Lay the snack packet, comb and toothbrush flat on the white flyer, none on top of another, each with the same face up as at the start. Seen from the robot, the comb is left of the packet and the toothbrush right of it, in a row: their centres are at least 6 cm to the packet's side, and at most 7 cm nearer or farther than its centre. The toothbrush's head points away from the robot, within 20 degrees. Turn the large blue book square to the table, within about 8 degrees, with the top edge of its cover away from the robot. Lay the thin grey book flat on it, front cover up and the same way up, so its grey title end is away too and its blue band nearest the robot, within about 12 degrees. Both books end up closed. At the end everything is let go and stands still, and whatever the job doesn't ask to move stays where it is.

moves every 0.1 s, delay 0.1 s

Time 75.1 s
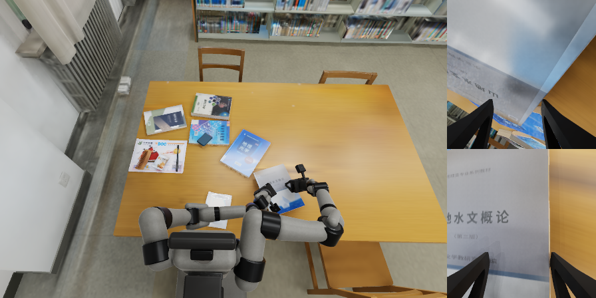C558 R598805387458581542590530531056e594710301 L562805377515582555419543459046e467758326

R479499521501505504500 L498492523502507498500
R480499521500505504500 L498492522502507498500
R479499521500505503500 L498492522502506498500
R479497522501504503500 L498493521502507498500e492488513
R479496523502504504500 L499493521501507498500e493487513
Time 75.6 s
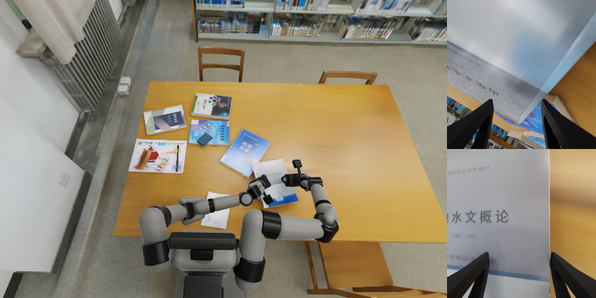C558 R594806395463581546593530521056e593714305 L557804389520581555416543467046e462755331

R478497522502505504500 L498493523501507498500
R478497522501505503500 L498494522501506498500
R478496522501504503500 L499496520501507498500
R479496523501504503500 L500495520501507498500
R478495524501504504500 L499494520501507498500
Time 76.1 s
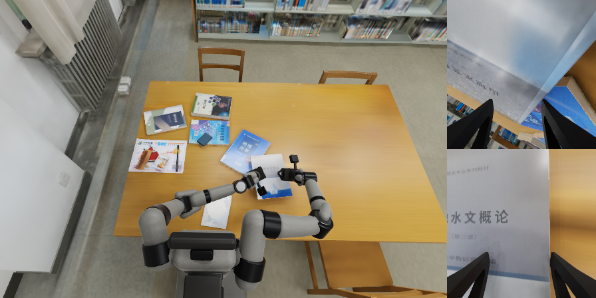C558 R590807404468580550595530512056e591718310 L553804401525580554413544476046e459750336

R478495524502505503500 L500494520501507498500
R479495523502505503500 L500495520501507498500
R479494523502504503500 L501495519501507498500
R481495523501505503500 L503494519501507498500
R481496524502505503500 L503495519500507498500
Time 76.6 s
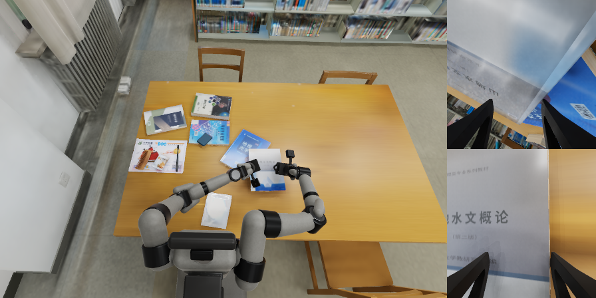C558 R586807412473580554595531503056e587723315 L548805414530580552411543485046e459745340

R482499521502504503500 L504498516500506498500
R483502519501503502500 L506499513501506498500
R486501515501502502500 L509498508501505498500
R487498513502501502500 L510496505501504498500
R490500509 L512498501500503497500
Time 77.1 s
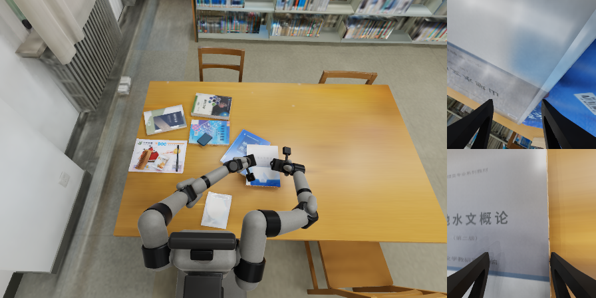C558 R582810419476579556595532496056e583727320 L545808422533580551410543491046e465739343

R491504507 L513502498500503497500
R492506505 L511503496500502497500
R493505504 L510503495499502497500
R497501504 L505504496499502497500
R501499504 L500505496
